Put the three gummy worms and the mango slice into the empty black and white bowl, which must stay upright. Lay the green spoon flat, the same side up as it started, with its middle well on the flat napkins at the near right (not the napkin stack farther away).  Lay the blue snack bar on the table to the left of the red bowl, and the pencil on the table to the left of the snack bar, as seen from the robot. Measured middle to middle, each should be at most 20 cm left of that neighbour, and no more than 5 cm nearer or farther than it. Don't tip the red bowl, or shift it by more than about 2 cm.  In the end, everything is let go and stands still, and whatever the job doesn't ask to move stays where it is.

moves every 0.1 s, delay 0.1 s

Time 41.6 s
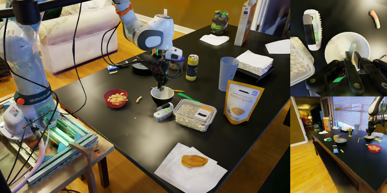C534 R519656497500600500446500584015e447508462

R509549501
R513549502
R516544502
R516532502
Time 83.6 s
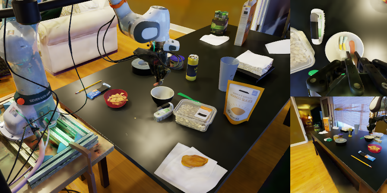C534 R520649496504600499442503581013e441503460

R507524504501507504490
R503513506501504502490
R503504506502503501490
R502499505
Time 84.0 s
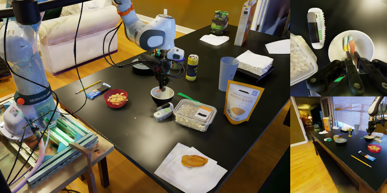C534 R522656496501600499446502584013e447508462

R501498504
R500498504
R499498504
R499499503
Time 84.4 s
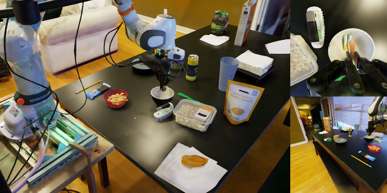C534 R522656496501600500448501585013e447508462

R498499502
R499499501
R499500500
hold
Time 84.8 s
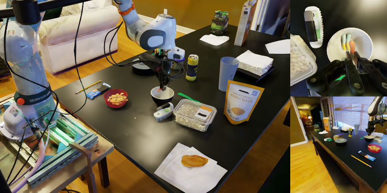C534 R522655497501600500448500585013e447508462

hold
hold
R500509500
R501519500
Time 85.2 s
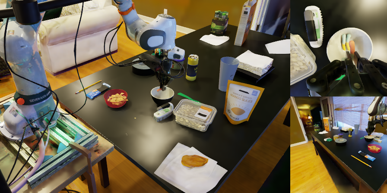C534 R522656497501600500447500585013e448509462

R503532501
R506542502
R507540502
R508535502
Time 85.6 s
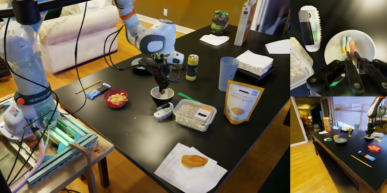C534 R521664498499600501447499585013e451512463

R508523501
R508512500
R508505499499499499517
R507501499499499499517
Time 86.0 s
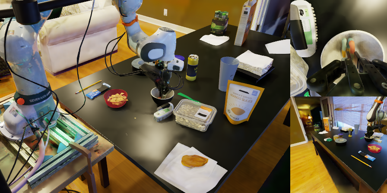C534 R522669498499600501448499585013e455517464

R505489498499499499517
R502477497499499499509
R499452496
R497429494498500500500
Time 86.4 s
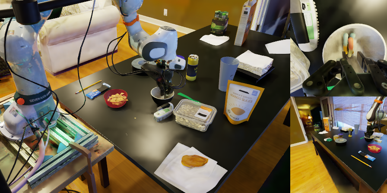C534 R525666499501600502447499585030e453514464

R497419475498504501540
R496418457498509502540
R497442432499515503540
R498466416500519503540
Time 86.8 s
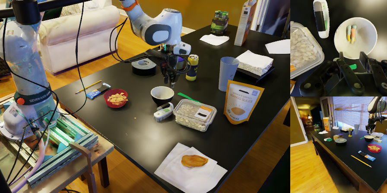C534 R530644491503600500453501588049e446506459

R500486409500520503538
R501497409500520503529
R503500413501521503521
R505499417501521503513
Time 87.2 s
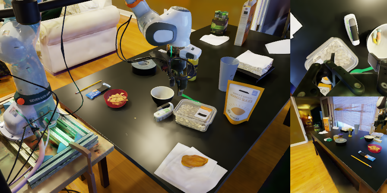C534 R535641462502600499472502596083e443502451

R507499419501521502500
R510499420501520502500
R513500420502520503500
R515501420502521503500
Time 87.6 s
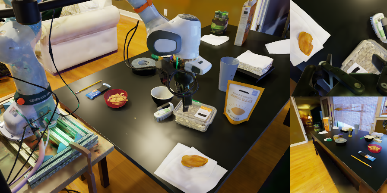C534 R538640436503600498493502600088e444503444

R517504420502521503500
R518507422502520503500
R516519437502517503500
R514531451502514502500
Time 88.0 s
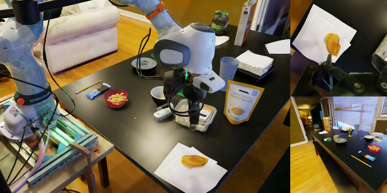C534 R543641410502600498514502599088e449508438

R509535474502509502500
R506535490502505502500
R505524499502503501500
R505513503
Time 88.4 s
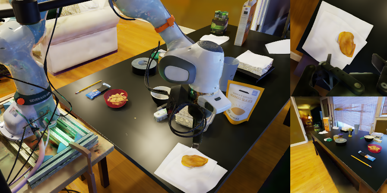C534 R545650402500600498521502598088e455513434

R504505503
R503500504
R502500504
R501500504
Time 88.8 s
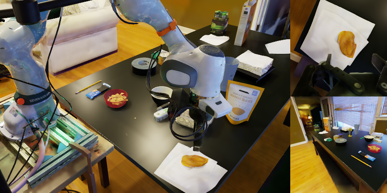C534 R546651402500600499522501598088e456515434

R500501503
R499501502
hold
hold
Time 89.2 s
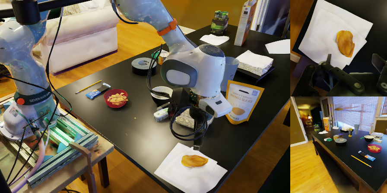C534 R546651403501600500522500598088e456515434

hold
hold
hold
hold
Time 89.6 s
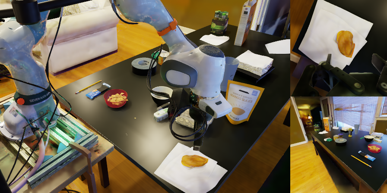C534 R546651403500600500522500598088e457516434

hold
R501515500
R503530500
R504530499
R507538498
R509538497
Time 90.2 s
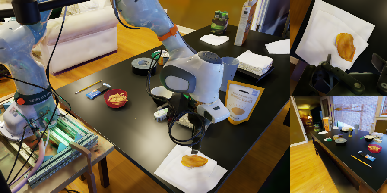C534 R545659404499600500522500597088e460519433

R510534497
R510531497
R509526497
R508522498
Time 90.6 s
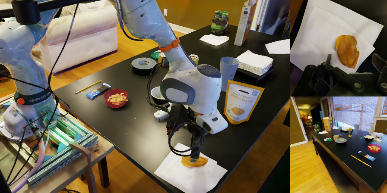C534 R545669404499600500523500597088e464525432

R508518498
R507513498
R507510498
R506509498
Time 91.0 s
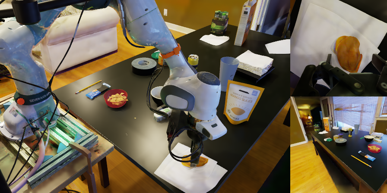C534 R546674404499600500523500597088e466529432

R506509498
R506508498
R506508498
R506508498
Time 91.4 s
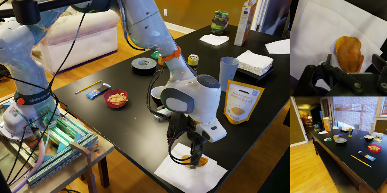C534 R546676403499600500523500597088e467530431

R505506499
R505504499
R505502499
R505501499
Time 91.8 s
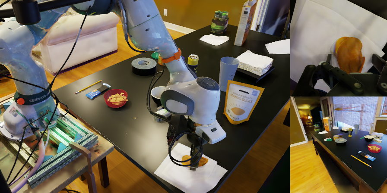C534 R546677403499600500523500597088e467531431

R505500498
R504500499
R503501499
hold
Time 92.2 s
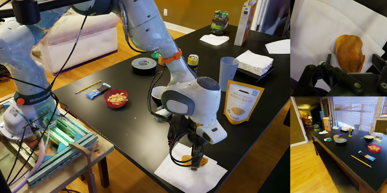C534 R547677403500600500522500597088e467532431

hold
hold
hold
hold
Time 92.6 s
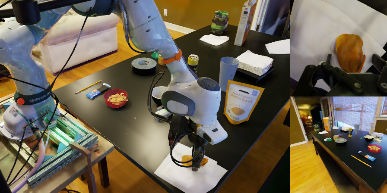C534 R547678403500600500522500598088e468532431

R499499500500500500460
R499499500500500500460
R499499500500500500460
R498501500500500501460
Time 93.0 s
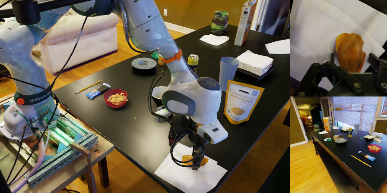C534 R549677403501600500522500598066e467532431

R495503501500500501460
R493505501500500502460
R493505501500500502460
R494505501500500502460
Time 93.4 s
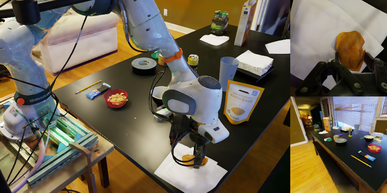C534 R549676403502600500522500598059e467531431

R494505501
R494505501
R494505501
R494505501
R494504501
R494504501
R494504501
R494504501
R494492501
R494479501
R494454502
R494428502
R492409514500499503490
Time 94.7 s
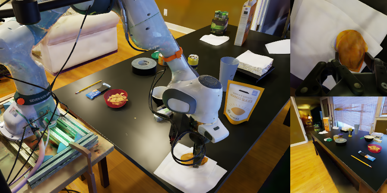C534 R548673403500600501522499598059e465528432

R488399528500499505490
R479416552501500509490
R473437570501501512490
R469462580501501514490
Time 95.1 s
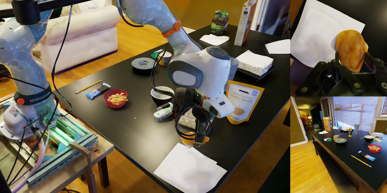C534 R546650415493600504520497598059e458517437

R469478583500501515490
R470486582500502516490
R472487580500502515490
R475485578500502515490
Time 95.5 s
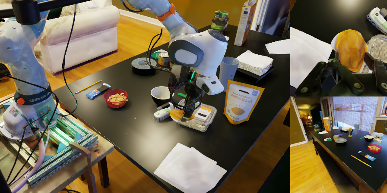C534 R536649443476597507520497598059e456514445

R479483577500502515490
R482484579500502515490
R485486581501503514490
R486490581501503514490
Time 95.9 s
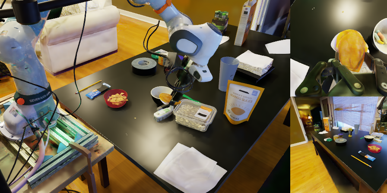C534 R527647468461592509519498598059e457515452

R487492581501503515490
R490497571501503513490
R494502562501502512490
R500507541500502508490
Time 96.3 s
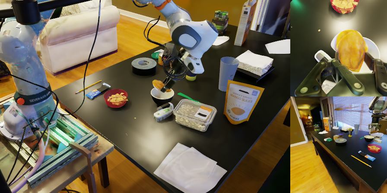C534 R520648492448585512519498598059e460521458

R504510524499503505490
R508505510498503503490
R509498503498503501490
R509491502498503501490
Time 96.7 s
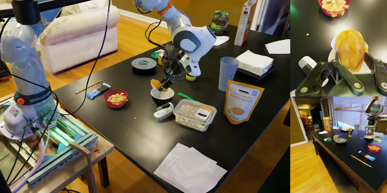C534 R518654497445582512519498598059e463526460

R508487501498503500490
R508486501498503500490
R507486501498503500490
R506488500
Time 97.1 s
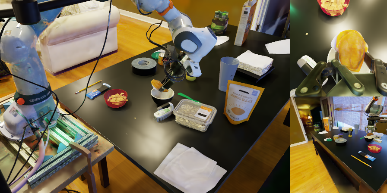C534 R520652498445582513521499598059e464527461

R503491499
R501495498
R499497498
R498498498
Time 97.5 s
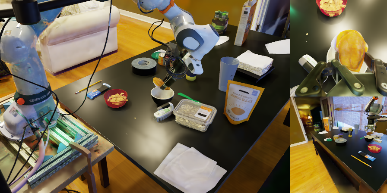C534 R521651498445583513522500598059e464527461

R498499499
R498499499
R497499500
R497500500
R497500500
R498500500
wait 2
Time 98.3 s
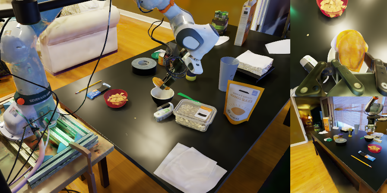C534 R521650497445582513522500598059e463526460

hold
hold
R500511501
R498522501
R498533502
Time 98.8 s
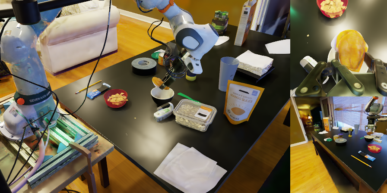C534 R520651497444582512522500598059e463527461

R499543504
R500543504
R502540505
R504529504
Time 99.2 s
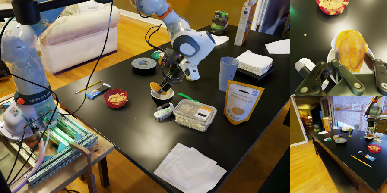C534 R517660498444582512522501597059e465529462

R506519504
R508511503
R509508503
R509507503502499499514
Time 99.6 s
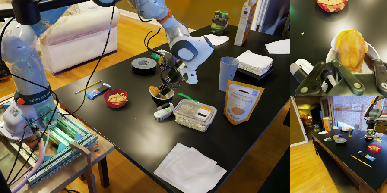C534 R517663498444582512523502597059e466532462

R508507503502499499511
R506507502501499499511
R503505501501499500505
R502491501500500498500
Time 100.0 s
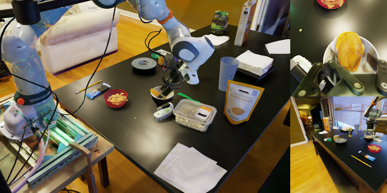C534 R519664498445583512522500598070e466532462

R501476500499500495500
R502450500498501490500
R501427500496502486500
R515421501492512480464
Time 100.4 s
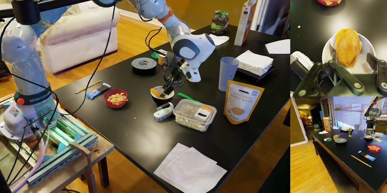C534 R523658500451586513522498598069e463528462

R529423501489522476464
R544447501486531475467
R553470501485537477476
R558497501483540479485
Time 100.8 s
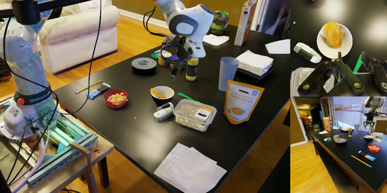C534 R539639503478597514546498589039e455517464

R562515502482540481494
R550533503485531486500
R539545504488523491500
R524545501492514495500
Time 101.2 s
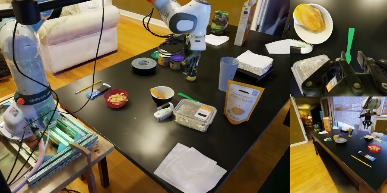C534 R554644505497600505573499569032e456521470

R515539497494508497500
R510523495496504498500
R506508495497503499500
R504498496498502499500
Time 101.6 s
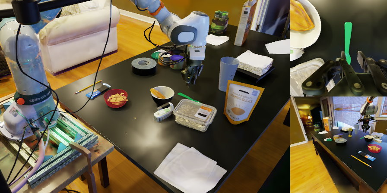C534 R557655505499600502576500565032e460528474

R502495497498502499500
R500495497
R499497497
R498497497
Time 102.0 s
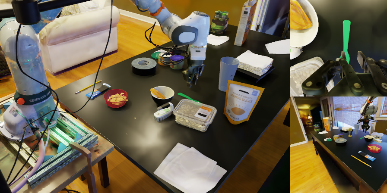C534 R558655505500600501577499564032e460529474

R497497498
R497497499
R497497499
R497498500
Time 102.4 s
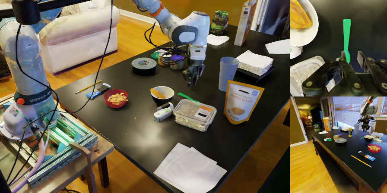C534 R558655505500600500577500563032e460529474

R497498500
R496498499
R496499499
R496500499
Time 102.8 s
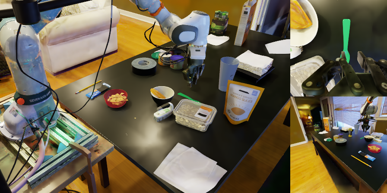C534 R558654505501600500577500563032e460528474

R497500499
R498500499
hold
hold
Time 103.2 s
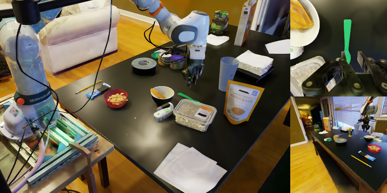C534 R558654504500600500577500563032e460528474

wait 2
R500512500
R501525499
R502536499
R505544500
R509538502
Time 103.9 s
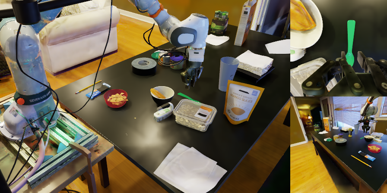C534 R555659503498600498577503563032e460530474

R511536504
R513531506502500497500
R514527507502500497500
R514525508503500497500
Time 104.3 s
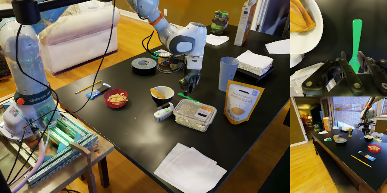C534 R554667502498600497577504564032e462534475

R514521508503500498500
R514520508503500498500
R514519508503500498500
R514519507503501497500
